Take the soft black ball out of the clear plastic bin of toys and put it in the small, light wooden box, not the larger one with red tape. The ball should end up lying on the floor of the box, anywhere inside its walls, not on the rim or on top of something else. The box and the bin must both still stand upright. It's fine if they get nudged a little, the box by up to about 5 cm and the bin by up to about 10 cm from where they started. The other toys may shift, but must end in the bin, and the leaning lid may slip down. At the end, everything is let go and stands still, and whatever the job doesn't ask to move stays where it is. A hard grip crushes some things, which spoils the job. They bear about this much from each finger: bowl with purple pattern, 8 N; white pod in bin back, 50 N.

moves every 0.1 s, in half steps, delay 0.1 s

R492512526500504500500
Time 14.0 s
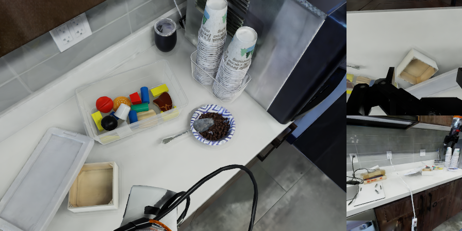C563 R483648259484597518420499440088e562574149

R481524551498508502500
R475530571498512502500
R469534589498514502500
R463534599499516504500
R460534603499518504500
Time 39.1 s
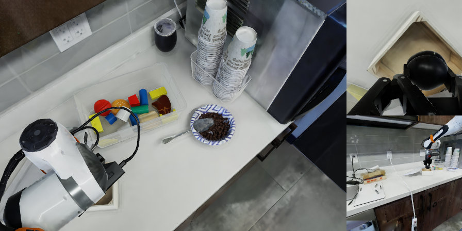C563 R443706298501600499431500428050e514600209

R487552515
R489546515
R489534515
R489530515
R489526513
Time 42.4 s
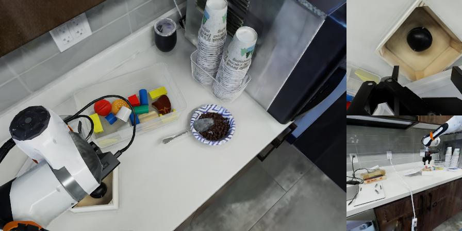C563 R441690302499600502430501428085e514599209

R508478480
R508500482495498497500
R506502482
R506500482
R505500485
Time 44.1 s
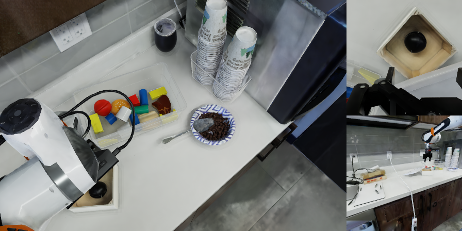C563 R442687299500600500431500427088e516596207

hold
hold
hold
hold
hold
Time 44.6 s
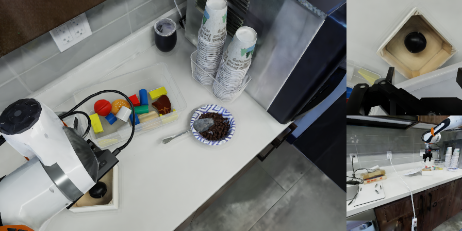C563 R442687299500600500431500427088e516596207

hold
hold
hold
hold
hold
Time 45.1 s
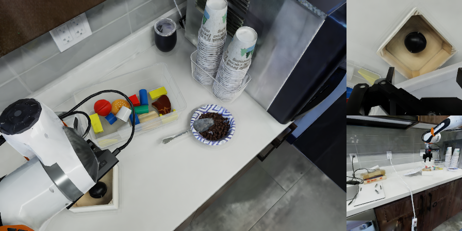C563 R442687299500600500431500427088e516596207

done
